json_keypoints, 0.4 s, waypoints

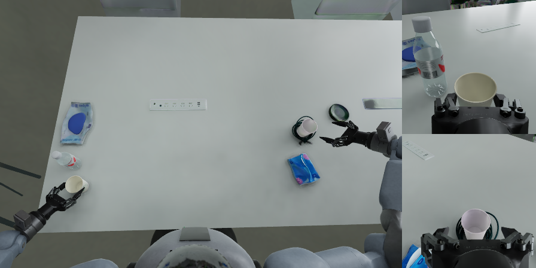R 503 -582 149, 50 50 -71, 71 -71 0, 94. L 285 506 59, 74 -42 -52, -49 -87 -1, 66. Camera 146 -2 1090, 34 -3 -94, -1 -100 3
{"right": {"points": [442.8, -642.0, 233.5, 462.5, -541.6, 148.6, 543.4, -622.5, 148.7]}, "left": {"points": [195.8, 556.4, 122.3, 263.7, 469.1, 59.1, 306.0, 543.5, 59.6]}}

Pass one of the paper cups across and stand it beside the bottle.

{"right": {"points": [442.5, -643.9, 233.4, 462.4, -543.3, 148.5, 543.5, -624.7, 148.8]}, "left": {"points": [194.2, 558.6, 120.7, 262.1, 471.7, 57.4, 303.6, 544.9, 57.3]}}
